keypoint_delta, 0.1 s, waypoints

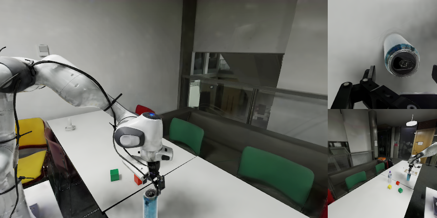R -40 559 589, -1 100 0, -68 -1 74, 88. Camera 751, 1 31 95, 100 -3 0

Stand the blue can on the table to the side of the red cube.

R498534502499500500500499501
